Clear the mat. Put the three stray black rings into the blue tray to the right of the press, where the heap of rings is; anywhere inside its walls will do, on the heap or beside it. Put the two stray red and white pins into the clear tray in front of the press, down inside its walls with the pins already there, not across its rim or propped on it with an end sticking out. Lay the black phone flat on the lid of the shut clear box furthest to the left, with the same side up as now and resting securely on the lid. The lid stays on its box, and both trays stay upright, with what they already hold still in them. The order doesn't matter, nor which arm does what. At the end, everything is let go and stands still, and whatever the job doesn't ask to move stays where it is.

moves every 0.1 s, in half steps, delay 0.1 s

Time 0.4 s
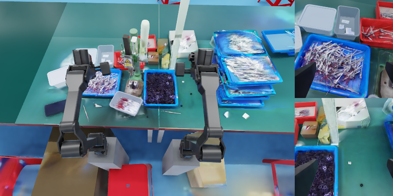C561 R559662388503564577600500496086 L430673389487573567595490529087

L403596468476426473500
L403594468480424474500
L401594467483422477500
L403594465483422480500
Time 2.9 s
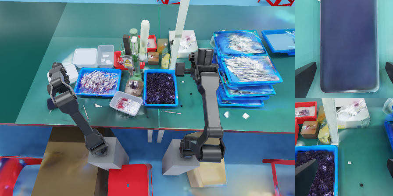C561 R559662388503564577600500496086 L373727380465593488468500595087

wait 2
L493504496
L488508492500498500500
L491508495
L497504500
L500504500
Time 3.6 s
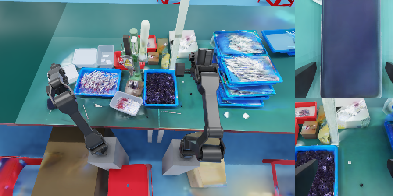C561 R559662388503564577600500496086 L372728379465593488467500594087

L500510500
L500514500
L502520501
L502518501
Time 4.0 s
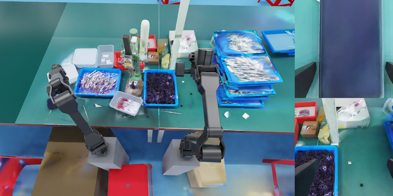C561 R559662388503564577600500496086 L372730379465593488467500594087

L502510501
L500504500
hold
hold
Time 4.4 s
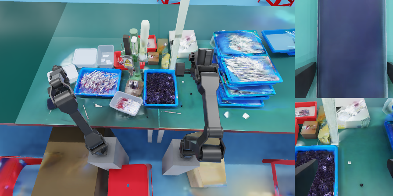C561 R559662388503564577600500496086 L372732379465593488467500594087

L502500501500500500482
L500500500500500500482
L500498500500500500488
L502500501500500500490
L500500500500500500491
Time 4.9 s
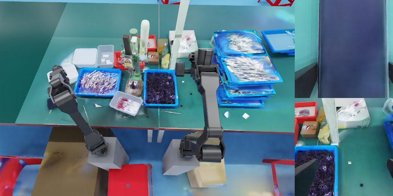C561 R559662388503564577600500496086 L372732379465593487467500594079

L500500500500500500491
L502480501
L501460498
L500428506500504500490
L501406514502508501490
L503402542502520501490
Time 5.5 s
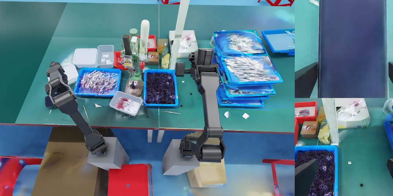C561 R559662388503564577600500496086 L372720380465593488469500595079

L502410568502532501490
L502444595500546503490
L501476608499552502490
L502498613499554502490
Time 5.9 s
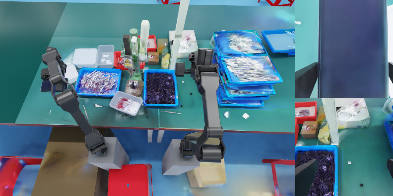C561 R559662388503564577600500496086 L372709398463593500498499600079

L501506610500552503490
L501516581500538503490
L499524555500526503490
L499522526500512500490
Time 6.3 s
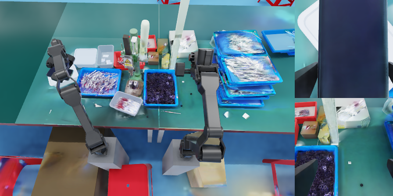C561 R559662388503564577600500496086 L373713416464593510526499597079

L498518509
L500514500
L498516499
L497512500
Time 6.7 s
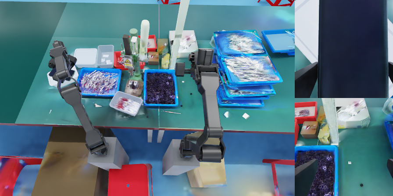C561 R559662388503564577600500496086 L372716417464593511528499596079

L500514500
L500510500
L501508498
L500506497
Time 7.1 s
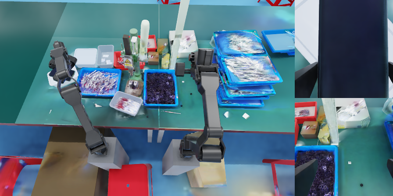C561 R559662388503564577600500496086 L372717417464592512528499596079

L500506497
L498506499
L498506499
L501504498
L500504500
L501504498500500500514
L498504499500498500509
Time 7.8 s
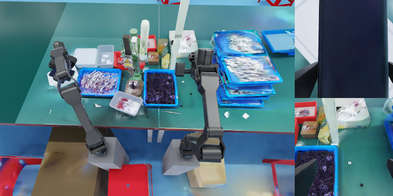C561 R559662388503564577600500496086 L372717417464592512528499596081

L501502498498500499506
L504498495
L509486492
L517476493
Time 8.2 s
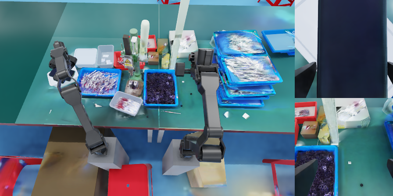C561 R559662388503564577600500496086 L373717417464593512528499596086

L521464479498506499500
L523458464498512499500
L540478434497526495500
L554500409494538492500
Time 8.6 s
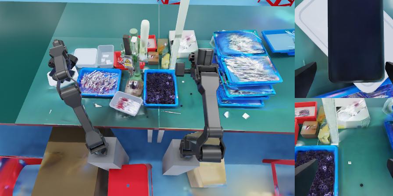C561 R559662388503564577600500496086 L377710411466593513534499594086

L564522397491544489500
L564524394491546489500
L565532392489546491500
L564532391489546491500
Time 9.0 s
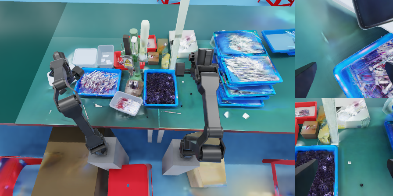C561 R559662388503564577600500496086 L390712391478596517560500580086

L564536394488544492500
L564538394490544494500
L561546397488542495500
L559550403488540495500
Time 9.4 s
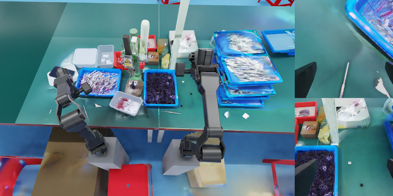C561 R559662388503564577600500496086 L404720367490598515584500555086

L541552432491528495500
L523550462494518498500
L509528484498506499500
L502510494
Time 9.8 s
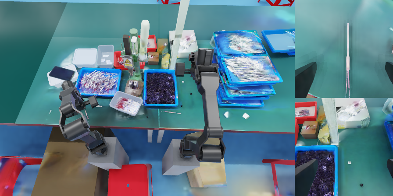C561 R559662388503564577600500496086 L410728357494599512591500542086

hold
hold
hold
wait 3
L501504498500500500460
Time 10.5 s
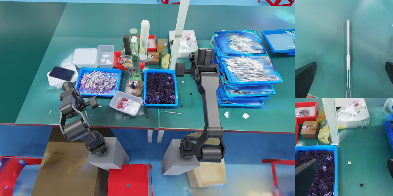C561 R559662388503564577600500496086 L409728357494599512590500543086

L500508497500500500460
L500508497500500500460
L498508499500498500471
L498508499500498500493
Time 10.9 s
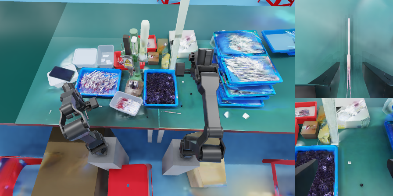C561 R559662388503564577600500496086 L410730356494599512590500543025

L498508499
L498508499
L500510500
L500508500
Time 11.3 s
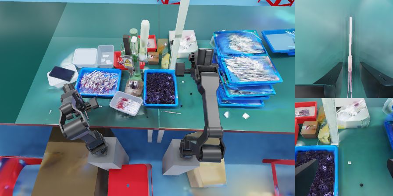C561 R559662388503564577600500496086 L409731356494599512590500544020

L500508500
L500510500
L500508500
L500508500
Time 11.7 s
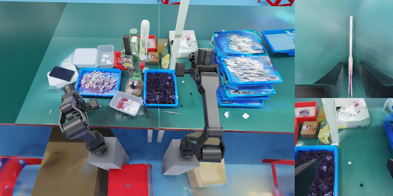C561 R559662388503564577600500496086 L409733356494599512590500544020

L500500500
L500500500
L497498503
L500498500
L501496498
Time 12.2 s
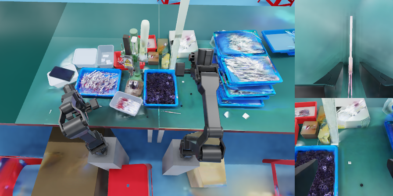C561 R559662388503564577600500496086 L409733356494599512590500544020

hold
hold
hold
hold
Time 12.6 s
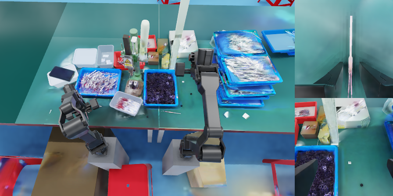C561 R559662388503564577600500496086 L409732356494599512590500544020

L499500502502500501481
L500500500502500501481
L501502498500500500495
hold
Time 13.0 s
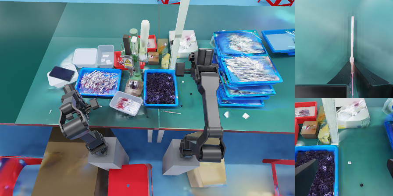C561 R559662388503564577600500496086 L409732356494599512590500544002

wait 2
L507472501501498498499
L517446502501494498499
L557434510504480495499
L599438515504470490499
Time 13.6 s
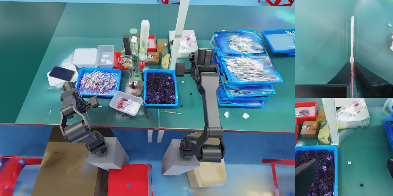C561 R559662388503564577600500496086 L412726357494599513589499546002

L619442522508462488499
L623444520508460488499
L625448519508460488499
L623448520511460488499
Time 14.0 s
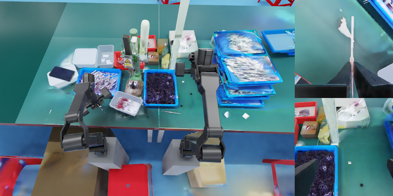C561 R559662388503564577600500496086 L438713361497599516571491570002

L623448520511460491499
L623446520509458489499
L623460520509458489499
L623472520509460492499
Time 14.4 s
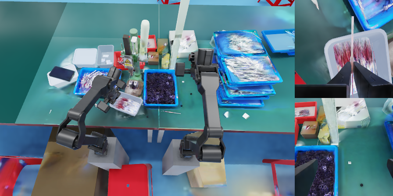C561 R559662388503564577600500496086 L463703366497597522548482586002

L579540516507474495499
L535598509504488498499
L503612503
L503582503
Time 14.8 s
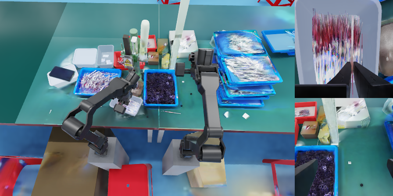C561 R559662388503564577600500496086 L473714367495597525538479590002

L500542503
L499514502
hold
hold
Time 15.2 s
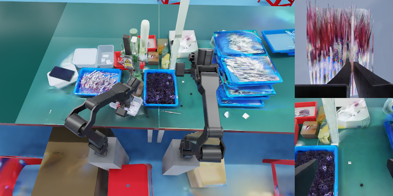C561 R559662388503564577600500496086 L473722367495597525538479590002

hold
hold
R499530492490482499460 L500492500500500500521
R499560483479464497460 L500484500500500500521
R497600473465442491460 L479462497499504502517
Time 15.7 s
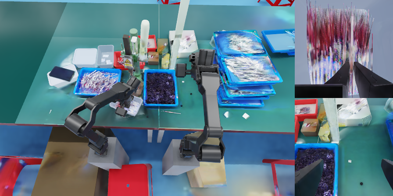C561 R559665387498567574600500502060 L473721367495597525538479590016

R498624466459428486473 L456446493497508503500
R499636462456422480495 L413446487495518509500
R499636459459420477500 L383452482494526513500
R499636459463422470500 L364462479492528515500
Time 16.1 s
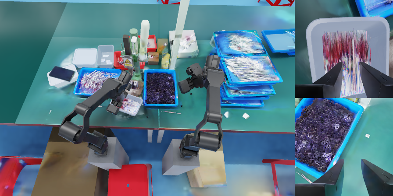C561 R559692379473588540582500557022 L458710366493597523548483586021

R503636460467422465500 L363470478492528515500
R503632463472422462500 L361478479494530516500
R505630461476424458500 L361480479494530516500
R504604471485438466500 L364480479494528516500
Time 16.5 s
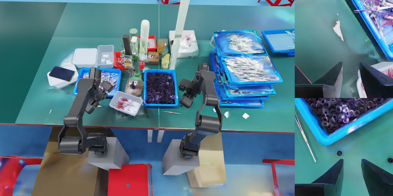C561 R559715371480597510546500589022 L433705362489597520563491577021

R503580479490454472500 L367478479495528517500
R502540489496476486500 L393482483497524513500
R498514496500492497500 L417488488496516510500
L459496496499508504500
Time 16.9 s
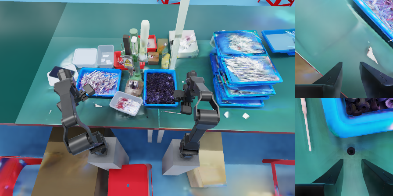C561 R560729367494600501519500598022 L409701359484597520576499565021

L487500499
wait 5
R499502502
R496506502
R493508502
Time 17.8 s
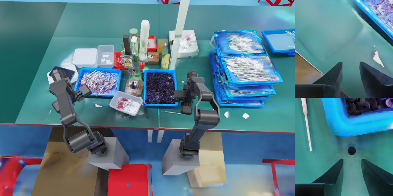C561 R560729367493600501520500598022 L406701359483596520578500563021

R494508500
R494508500
R496506502
R496506502
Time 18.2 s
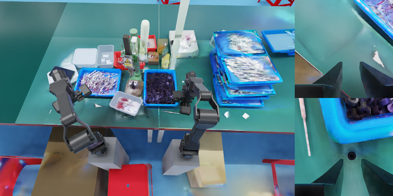C561 R558730367493600501519500598022 L406701359483596520578500563021

R497510500
R497510500
R497510500
R497510500
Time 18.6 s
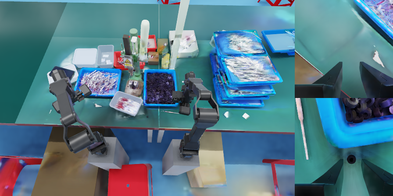C561 R558732368493600501520500598022 L406701359483596520578500563021

R498508499
R498508499
R500500500
hold
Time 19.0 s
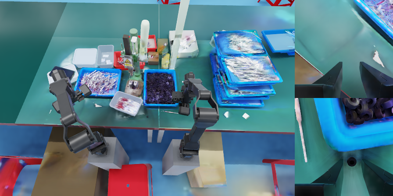C561 R558733368493600501520500598022 L406701359483596520578500563021

hold
hold
hold
R500502500500500500477
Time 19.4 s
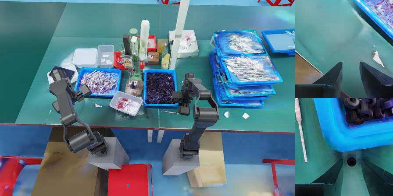C561 R558733368493600501520500598022 L406701359483596520578500563021

R500502500500500500477
R500502503500500500490
R500502500500500500492
R500502500500500500492
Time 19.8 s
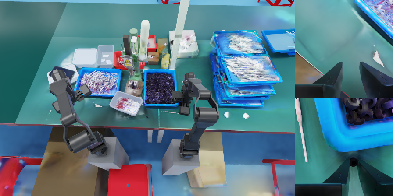C561 R558733368493600501520501598008 L406701359483596520578500563021

R500502500500500500492
R500476497
R500452497
R497418503
R494396500
R464422519
